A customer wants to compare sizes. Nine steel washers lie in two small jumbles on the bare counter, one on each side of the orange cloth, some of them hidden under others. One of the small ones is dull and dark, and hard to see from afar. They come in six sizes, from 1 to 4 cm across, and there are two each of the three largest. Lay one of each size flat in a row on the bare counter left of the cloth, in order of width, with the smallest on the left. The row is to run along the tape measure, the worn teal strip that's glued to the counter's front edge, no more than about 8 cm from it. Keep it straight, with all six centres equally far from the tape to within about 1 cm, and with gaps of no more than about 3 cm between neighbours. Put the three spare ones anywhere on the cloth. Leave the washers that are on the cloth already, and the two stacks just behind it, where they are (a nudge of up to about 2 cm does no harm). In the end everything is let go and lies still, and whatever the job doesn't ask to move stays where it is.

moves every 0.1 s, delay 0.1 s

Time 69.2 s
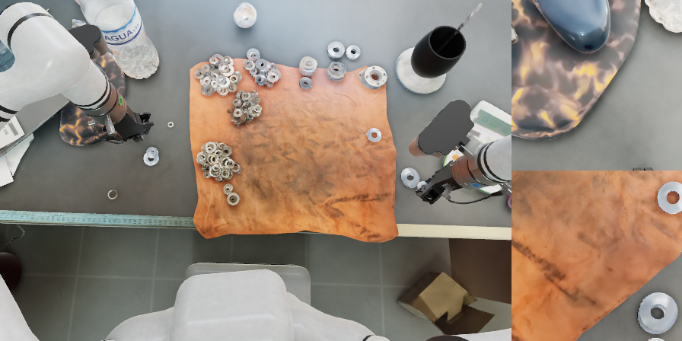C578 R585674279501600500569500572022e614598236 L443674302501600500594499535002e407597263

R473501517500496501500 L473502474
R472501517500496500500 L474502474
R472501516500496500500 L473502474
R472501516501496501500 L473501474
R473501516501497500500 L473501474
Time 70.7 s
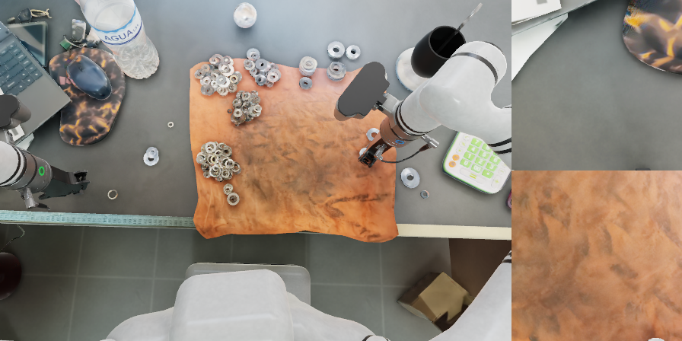C578 R559677296500600500560500580022e598604261 L417677276500600501593500536000e384594234

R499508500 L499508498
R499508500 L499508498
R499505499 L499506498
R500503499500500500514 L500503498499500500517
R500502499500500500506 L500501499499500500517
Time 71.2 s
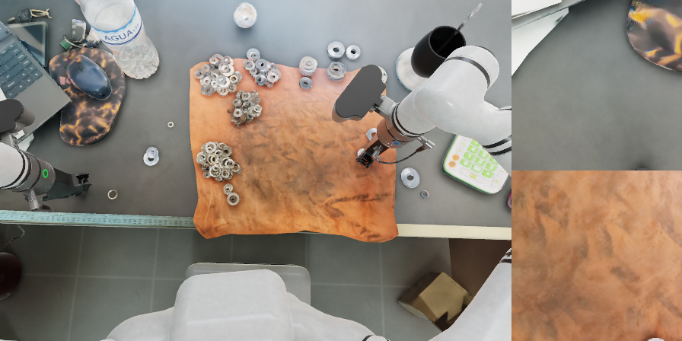C578 R559679296500600500560500580026e598605261 L417680276500600500593500536004e384595234

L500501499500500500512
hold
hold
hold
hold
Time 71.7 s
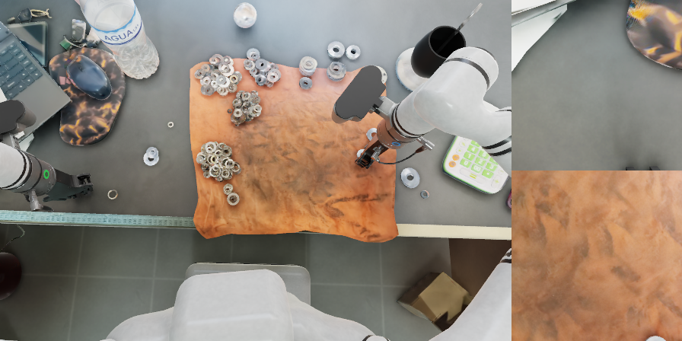C578 R559679296500600500560500580029e598605260 L417680276500600500593500535016e384595235

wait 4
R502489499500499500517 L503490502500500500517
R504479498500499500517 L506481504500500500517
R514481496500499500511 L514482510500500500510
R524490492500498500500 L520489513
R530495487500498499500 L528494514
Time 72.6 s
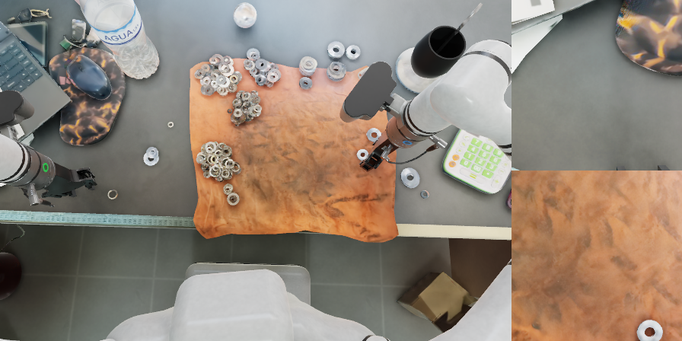C578 R564674294499600500558500582045e601601257 L422674278500600500593500537032e387593240

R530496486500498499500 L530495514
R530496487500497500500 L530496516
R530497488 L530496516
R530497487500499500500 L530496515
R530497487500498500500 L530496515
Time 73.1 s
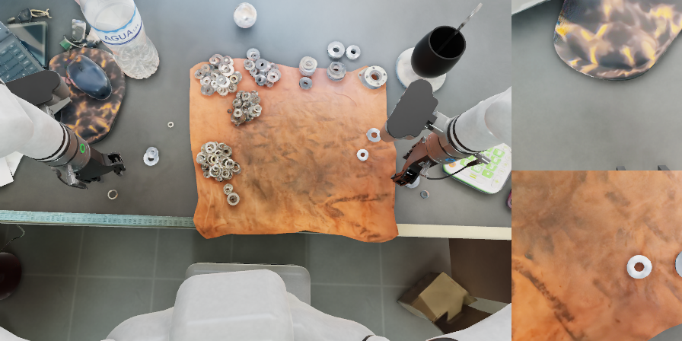C578 R577672287500600500554500584045e609599247 L434672284500600500593500537032e394595251

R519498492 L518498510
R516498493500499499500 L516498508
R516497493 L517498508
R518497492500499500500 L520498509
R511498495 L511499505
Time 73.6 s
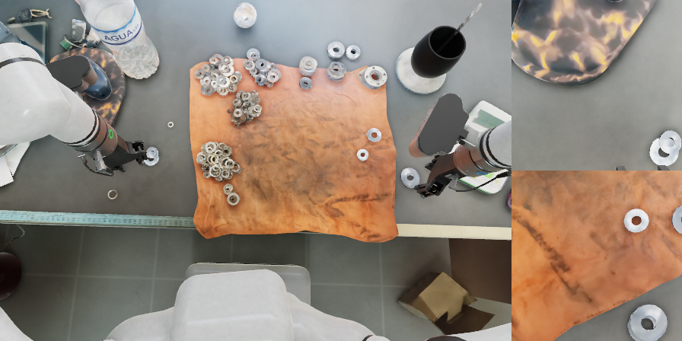C578 R587672283500600500551500586045e614597238 L444671289500600500593500536032e401595259

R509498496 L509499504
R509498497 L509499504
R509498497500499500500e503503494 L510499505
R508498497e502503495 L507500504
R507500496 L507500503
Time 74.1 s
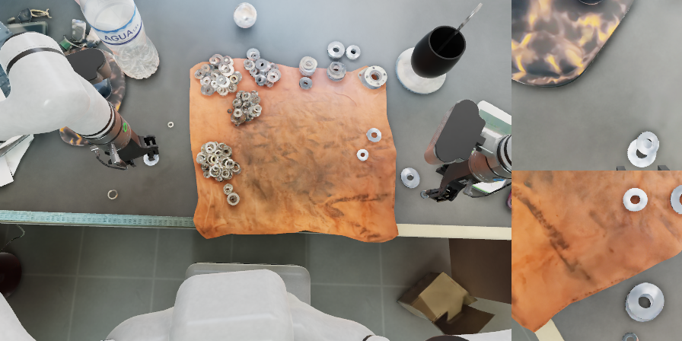C578 R591671281500600500549500587045e615597234 L449671291500600500593500536032e405595262

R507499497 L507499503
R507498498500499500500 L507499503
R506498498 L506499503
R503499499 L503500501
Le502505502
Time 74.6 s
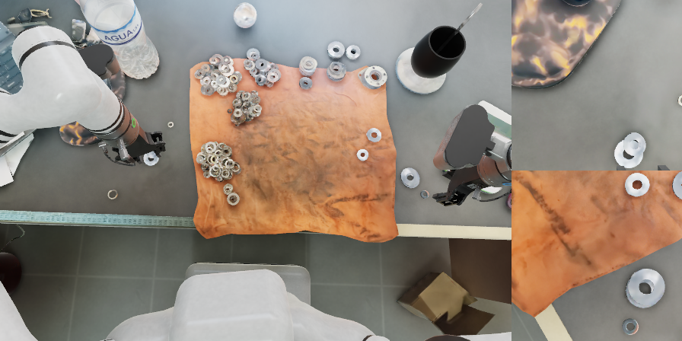C578 R594671279500600499549501587045e616597232 L452670293500600500593500536032e408595264

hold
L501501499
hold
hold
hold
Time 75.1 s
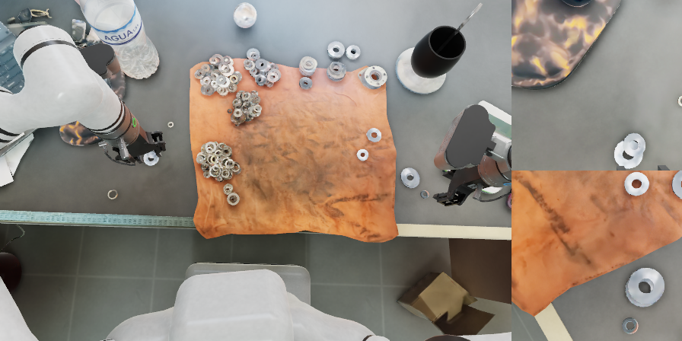C578 R594671279500600500549501587045e616597232 L452670293500600499593500536032e409596265

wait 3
R494502503 L502503507500508500488
R489504506 L504505514500516500488
R486506507 L506506516500517500492
R485506507 L507505516500517500500
R485507507 L507506516500517500500
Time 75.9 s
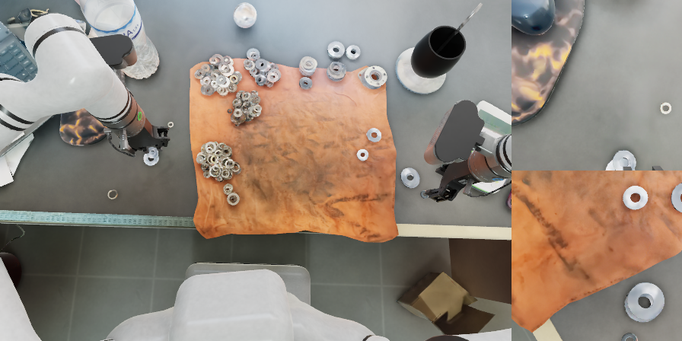C578 R590672281500600500549500587045e615598235 L453672298500600500599500514021e412598267

R485507507 L507506517500517500500
R487506506 L506506517500518500500
R488506506 L507505517500518500500
R490507505 L507506516500517500500
R492507503 L507505515500515500500
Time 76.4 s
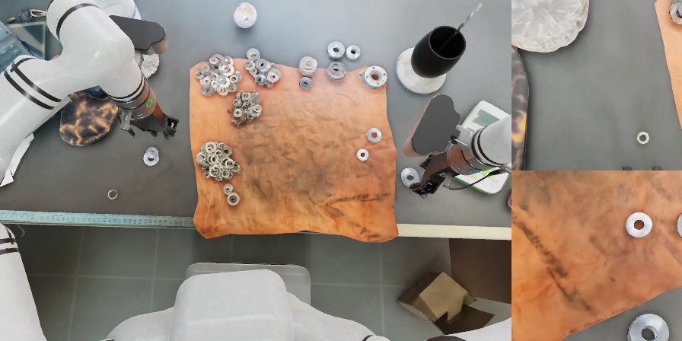C578 R584676285500600500549500587045e613601241 L457675307500600500597500477021e420599270

R495504502 L504503510500509500500
R497504501 L503504508500507499500
R498505500 L502505507500509500500
R499505500 L502505507501508500500
R499504499 L503503505501505500500
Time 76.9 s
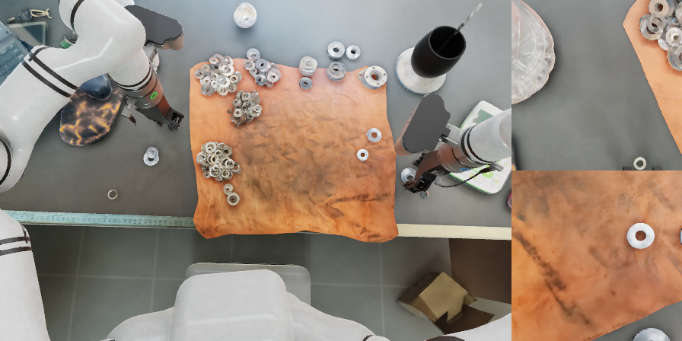C578 R582677286500600500549500587045e612603242 L458677311500600500592500462021e424600272

R500504499 L501505502
R500504499 L500506501
R500505499 L500507500
R500505499 L500508500
R500503498 L500505500
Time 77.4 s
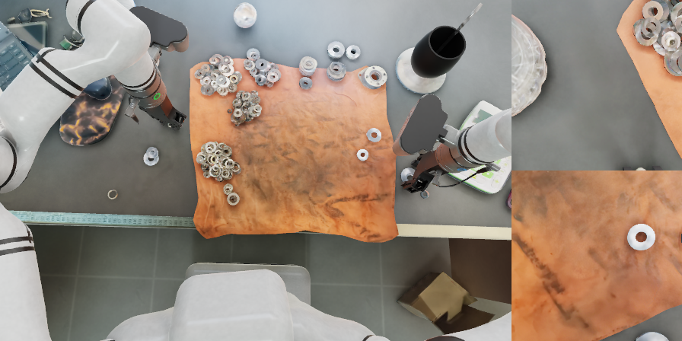C578 R582679286500600500549500587045e612603242 L458679312500600500591500459021e424601272

R500502498 L500502500
R500502498
hold
hold
hold
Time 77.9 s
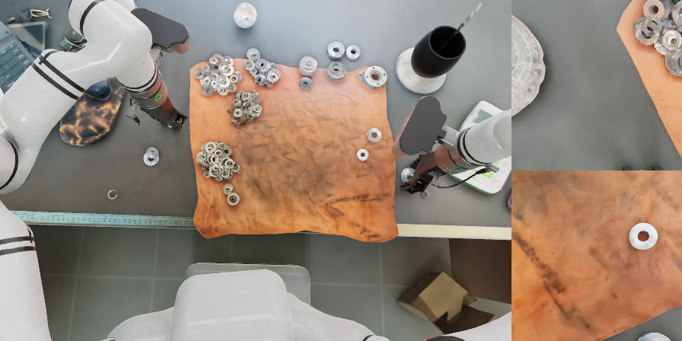C578 R582679286500600500549500587045e612604242 L459680312500600500591500459021e424602272

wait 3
R500500500500500500494 L500502500500500500493
R500501500500500500494 L500503500500500500493
R500501500500500500495 L499503500500499500495
L498502500
L497502500
L497502500
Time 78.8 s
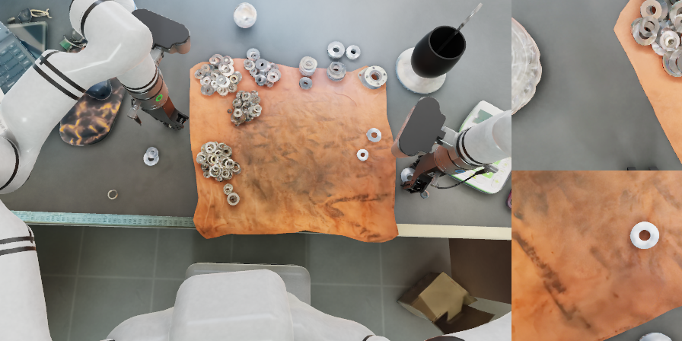C578 R582680285500600500549500587039e612604242 L459680312501600500591499459013e424602272

L497502500
R500500500500500500491 L497502500500500501495
R500500500500500500491 L497502500500500501495
R500500500500500500494 L497501500
R500500500500500500494 L497501500
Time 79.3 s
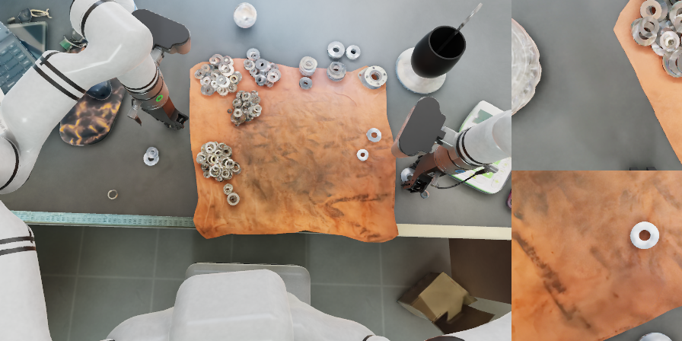C578 R582680285500600500549500587037e612604242 L459681312501600500591500459010e424602272

R500500500500500500494 L497501500
R500500500500500500504 L497501500
R500497500 L497498500
R500494500 L497495500
R500485501 L498486500
R500477502 L500477500
R500483502 L501482501
R501493501 L500492501
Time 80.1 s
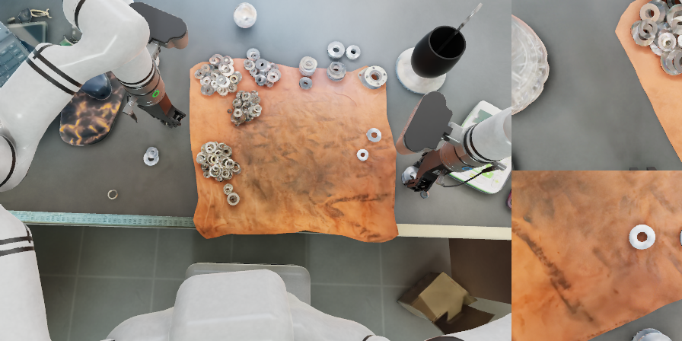C578 R582674285500600499549501587037e612601243 L458676312500600500591500459010e425600272

R501498500 L500498500
hold
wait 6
R491500500500500500506 L490500490500500500495
R482501500 L479500480500500500495
R477502500 L471502475499500500495
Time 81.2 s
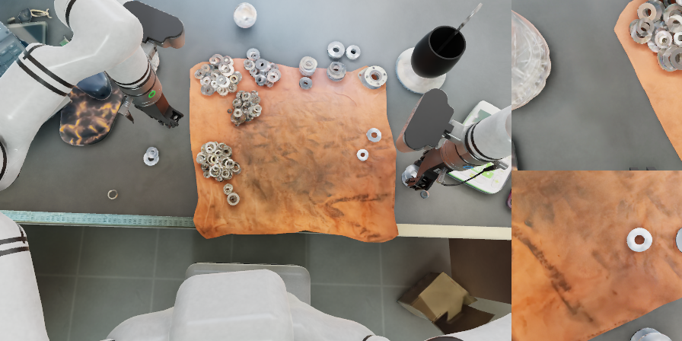C578 R580673286500600500550500587037e611600244 L457674310500600500591500459010e422599271

R478502499 L471502476500500500506
R478501499 L471501476
R477501500 L472501476
R477502500 L472502476
R478502499 L472502475
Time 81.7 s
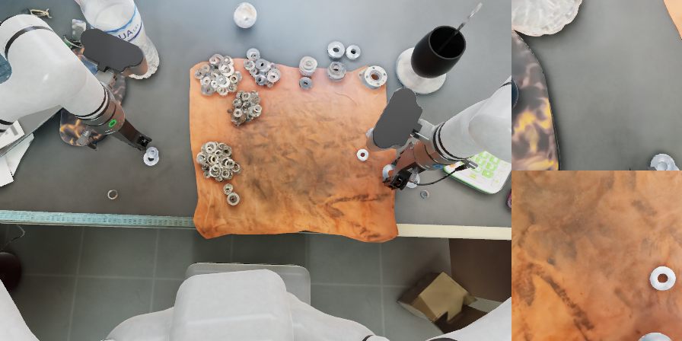C578 R569673286500600500550501587037e607601250 L443675298500600500591500459010e405599262

R478502499 L472502475
R478501500 L472502475
R477501500 L472502475
R477501499 L472502475e479501472
R481503499 L473502476e482501472
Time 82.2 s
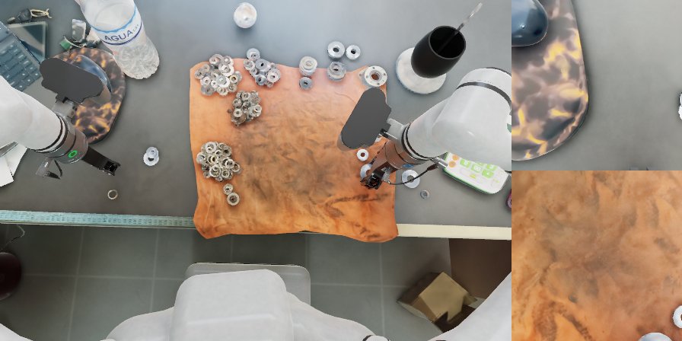C578 R559674286500600500550501587037e602603257 L430675287501600501591500458010e392598250

R487504500 L475503477
R491504500 L482502483
R493505500 L486503487
R494505500 L489504489
R495505499 L489504489
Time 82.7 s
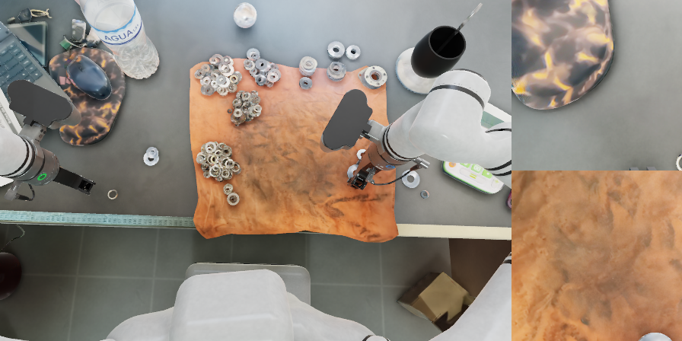C578 R554676286500600499549501587037e598604260 L420676279500600501591500459010e385597239

R496504500 L492503491
R497503500 L495502495
R498503500 L499504498
R499504500 L500506499
R499505500 L500508498
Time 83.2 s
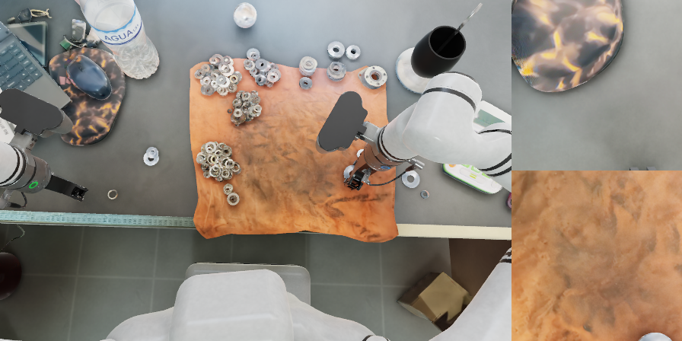C578 R552677286500600500549500587037e598605261 L417677276500600501591500459010e384597235

R499506499 L500509498
R499506499 L500509498
R499505499 L500506499
R499503499500500500514 L501503499499500500514
R499501499500500500505 L501502499499500500507
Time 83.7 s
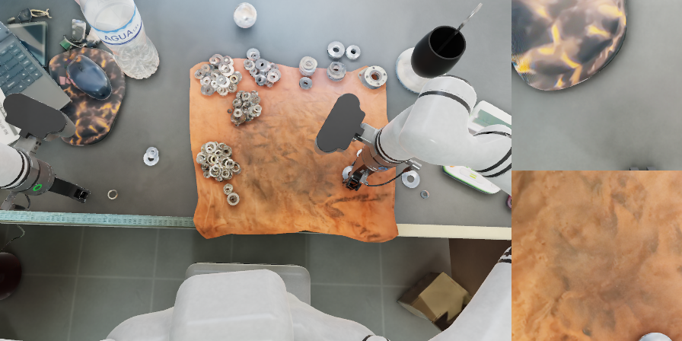C578 R552679286500600500549500587040e598606261 L417680276500600500591500459013e383599235

hold
hold
hold
hold
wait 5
R504490499500500500483 L502491501500500500516
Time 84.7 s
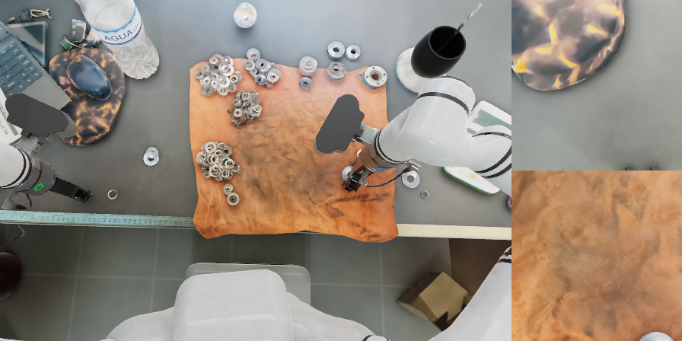C578 R552679286500600500549500587042e598606260 L417680276500600500591500459017e384599236

R507479498500500500483 L504481503500500500516
R519482497501500499490 L512482509501500500511
R529491495 L518488513
R536496491 L524493514
R536497491 L526494515
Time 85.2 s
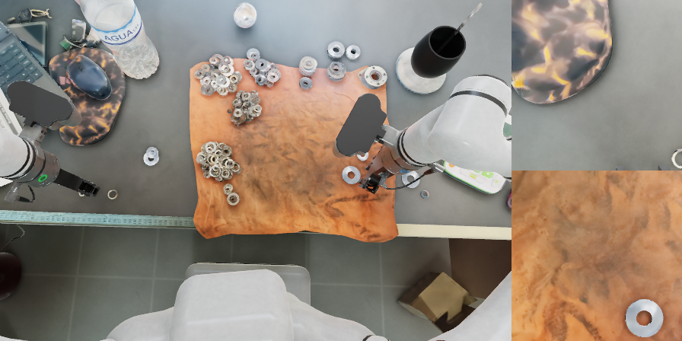C578 R562673283500600500548500588026e604602254 L423674279500600500592500460032e387597242

R536497492 L527495516
R536497492 L527495516
R536497491 L527496516
R535498490 L527496515
R522499494 L517497509
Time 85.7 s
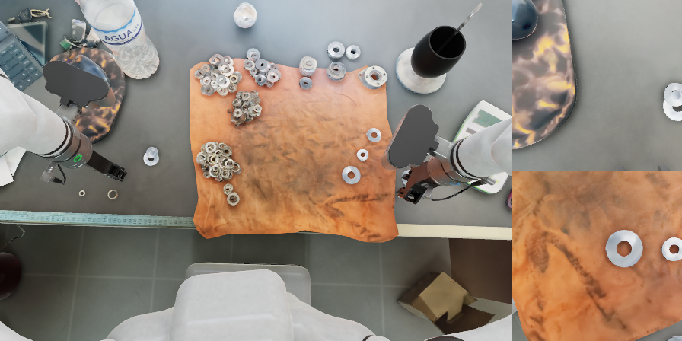C578 R577672279500600500547500588026e612600242 L435673286500600500592500460032e395598253

R519499495 L515497508
R520497496 L515497509
R522498494e507502484 L517497510
R513499496e504503491 L510498505
R511500496 L508498504
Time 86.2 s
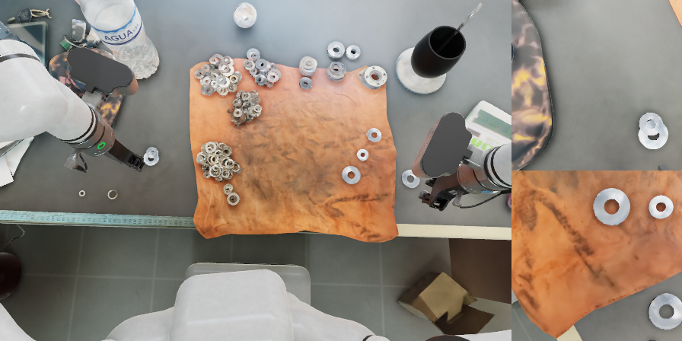C578 R587671276500600500548499588026e616599233 L443671290500600500591500459032e401598259

R511499498 L508498505
R511498498 L509498505
R509498498 L507499503
R508499498 L506499503
R507499498 L505499503
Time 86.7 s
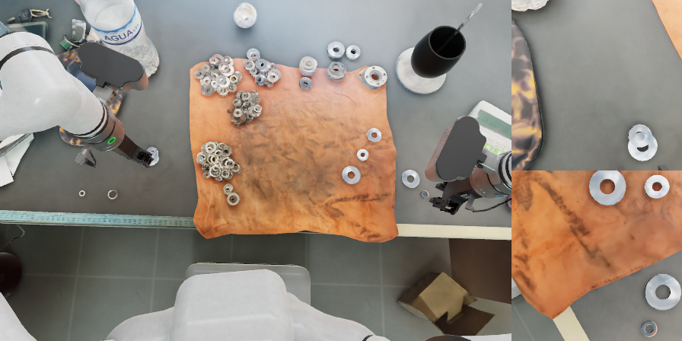C578 R591671275500600500548500588026e617598230 L446671291500600500591500459032e404598262

R507499499 L506498503
R507498499 L506498503
R505499499 L504499502
R503499500
hold
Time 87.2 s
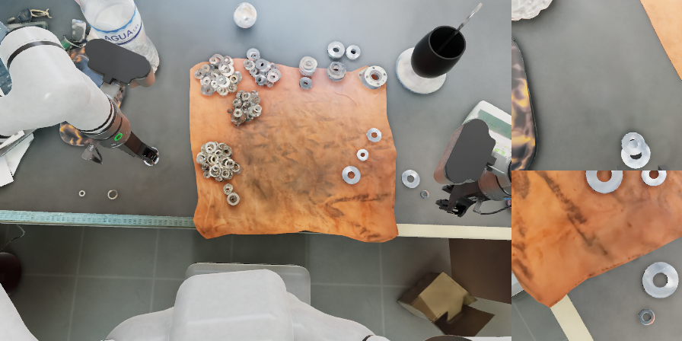C578 R594671274500600500549500587026e617598228 L448671293500600500591500459032e406598263

hold
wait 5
R494507502 L502506506
R490512505 L503511510
R487513506 L505513510
R492507504 L504507505
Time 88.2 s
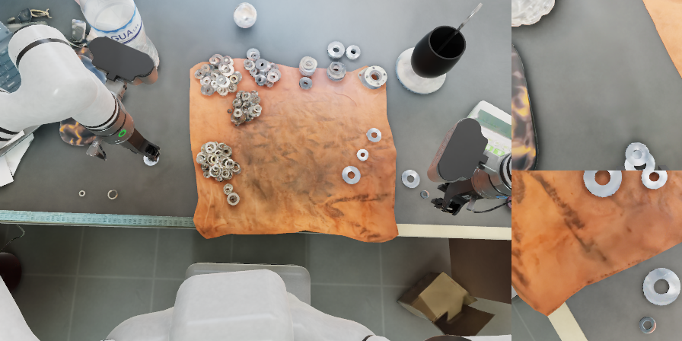C578 R592674275501600500549500587026e617600229 L449673295500600500591500459032e407599264

R494506502 L503506503
R496508502 L501507503
R495509502 L501507502
R495507502 L501507502
R496504502 L501504501
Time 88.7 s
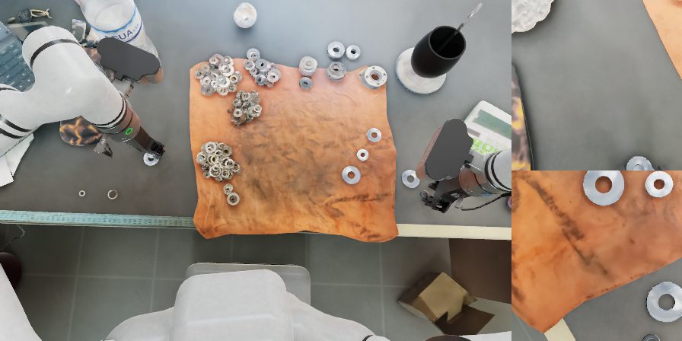C578 R590677276500600500549500587026e617602231 L450676297500600500591500459032e409601265

R498505501 L500505500
R499506500 L500506500
R499508499 L500508499
R499506500 L500506499
R499503500 L500503499
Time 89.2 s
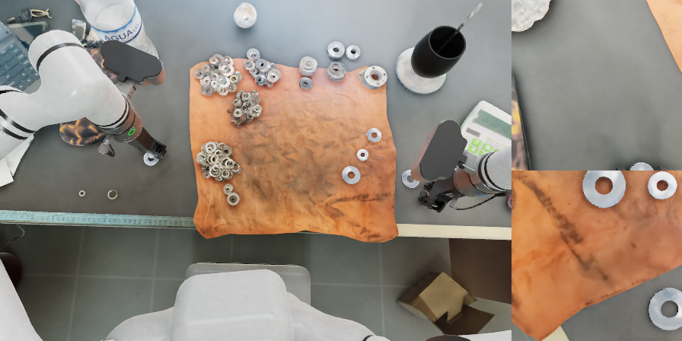C578 R589680277500600500549500587026e617604232 L450679297500600500591500459032e409602265

hold
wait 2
R500502500500500500492 L500502500500500500493
R500503500500500500492 L500503500500500500493
R500503500500500500495 L500502500500500500495
hold
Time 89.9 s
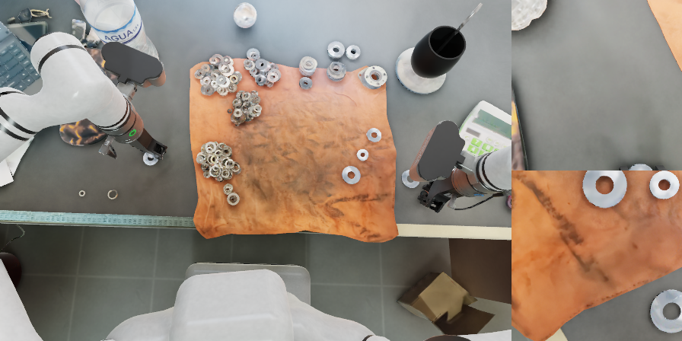C578 R589680277500600500549500587019e616605232 L450680297500600500591500459027e409603265

R500502500500500500492 L499501500500500500491
R500502500500500500492 L499501500500500500491
R501501500500500500495 L499501499500500501494
L500501499500500500495
hold
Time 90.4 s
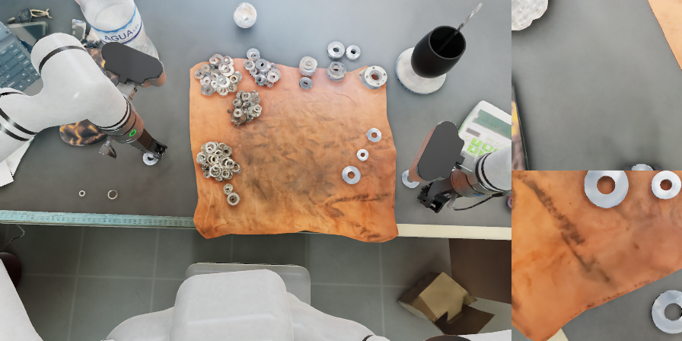C578 R589681277500600500548500587015e616605232 L450680297500600500591500460022e409603265

hold
R501498500500500500506 L500497499499500500506
R501495500 L500494499
R501486500 L500485500
R500477500 L500477501
R500484501 L501483502
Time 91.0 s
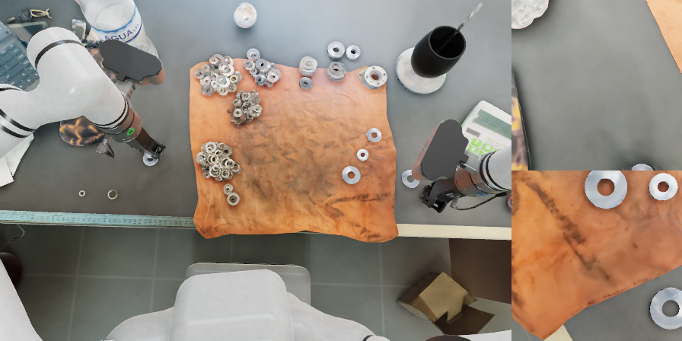C578 R589676276500600500549500587015e616603232 L450675297500600499591500459022e409601265

R501494501 L500493501
R501498499
hold
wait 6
R485498500500500501500 L496501488
R471497499501499503500 L491502476
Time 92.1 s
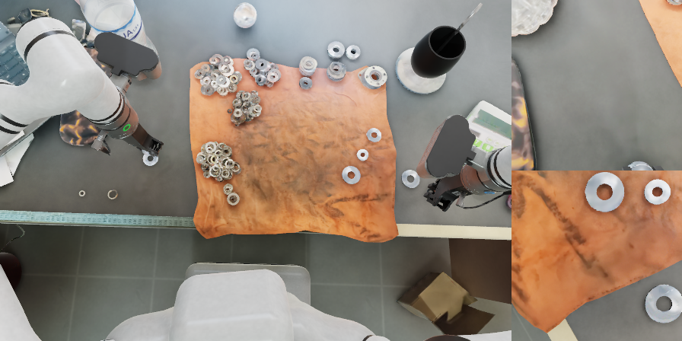C578 R589674277500600500549500587015e616601233 L450673296500600500591500460022e408599264

R463497499501497504500 L487503470
R463497499501498503500 L487503470
R463497499501498503500 L487504470
R463496499501497503500 L487504470
R463496499501497503500 L489506475
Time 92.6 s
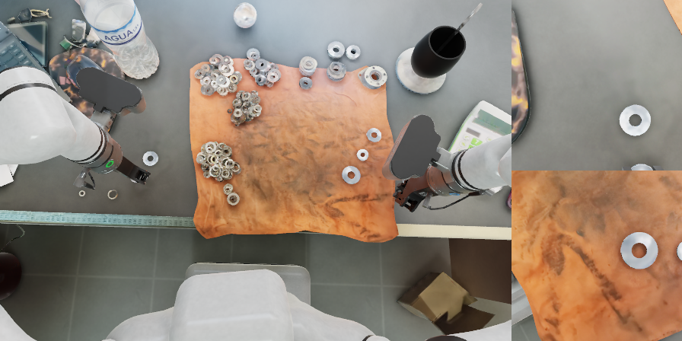C578 R570672276495600502547501588015e613602241 L444675280500600500591500459022e398599257

R463497499501497504500 L491508479
R463497499501498504500 L495511488
R463497499501498503500 L497513495
R462496499501497503500 L499510499
R462496499501497504500 L501506498
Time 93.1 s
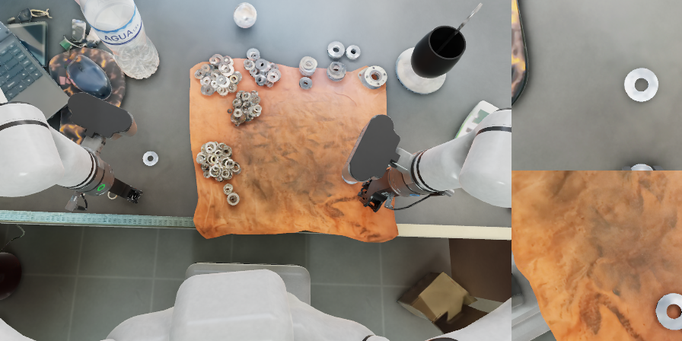C578 R554671276490599503546502589015e607602250 L441679275500600500591500460022e394600252

R462497498501497504500 L501503499500501500514
R462498498501498503500 L501502499500500500507
R462498499501498503500e476507522
R462499499501497504500e476508520
R463500497501497504500 L497489500
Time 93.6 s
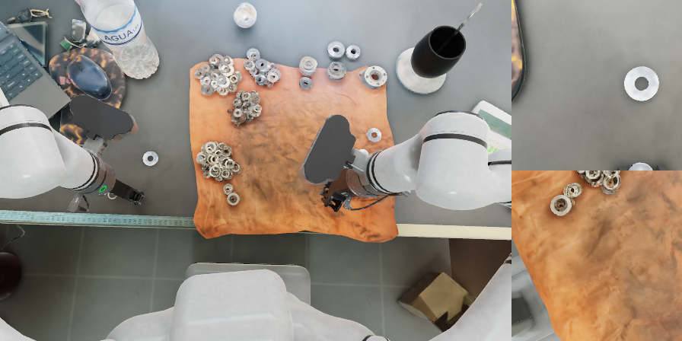C578 R535669276484599505543503590015e597603261 L441680275500600500591500460030e393601252

R463500498501498504500 L493477501
R462499498501497504500 L480477504e492491488
R462500498501498504500 L470484505e488495482
R462500498501498504500 L464489503
R462500497501498503500 L464488503
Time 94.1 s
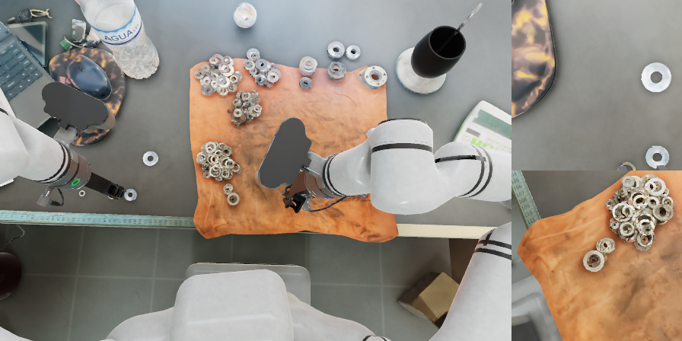C578 R517669276478597506540503591015e586605269 L433671277500600500591500458029e390598247

R462500497501498503500 L464487503
R462500497501497504500 L464487503
R463500498500498504500 L465488503
R463500498500498504500 L465488503
R462500497501498504500 L465487503
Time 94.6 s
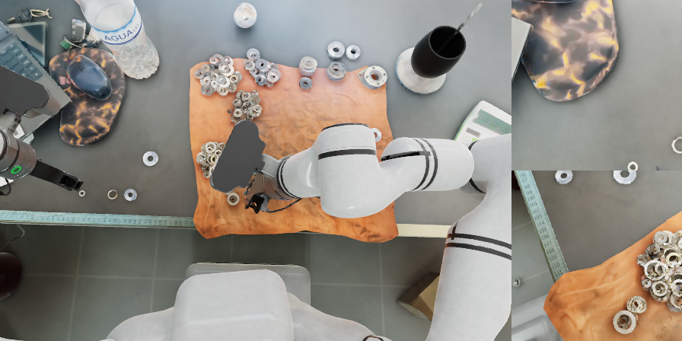C578 R497669276471595507537504593015e571606274 L414665280500600500591500458029e386593238

R463500496501498503500 L465487503
R463500497501498503500 L465487504
R463501497501499504500e471508502 L465487504
R463501497500499504500e472509501 L465487504
R463501496500498503500 L466487504
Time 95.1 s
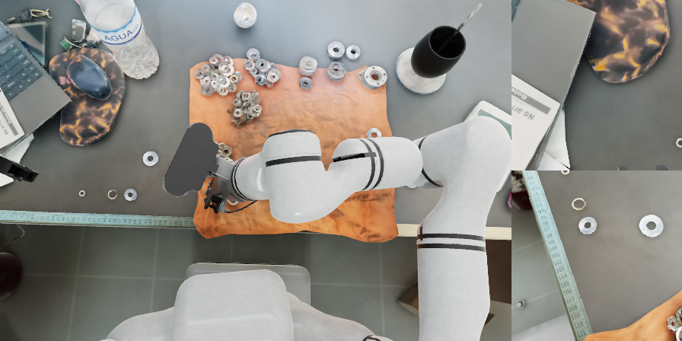C578 R481669276466593508535504594015e559607276 L399659282500600500591500458029e385590234

R462502496501498503500 L480492502
R463503496501498503500 L494497501
R464504496500498503500 Le501492497
R464504497 Le501491496
R464505496501499502500 L499497502
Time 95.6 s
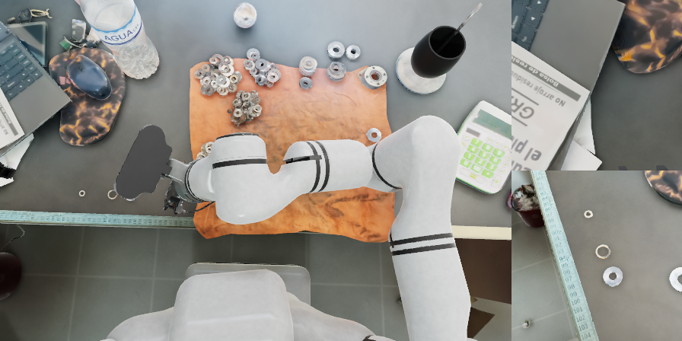C578 R462670276460591508532505594015e546609276 L392657282500600499591499459029e385588234

R463505496501499503500 L500498501
R464506496500498502500
R464505497501498502500
R464505496501499502500
R464505495501499502500
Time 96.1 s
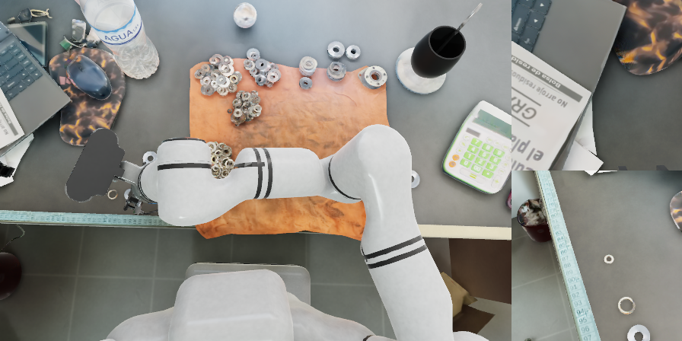C578 R444672276456590509530505595015e532609272 L392656283500600500591500460029e385587233

R465505496500499502500
R469504496500499502500
R478504497
R482504496500499502500 Le501494498
R484505497 Le501494498
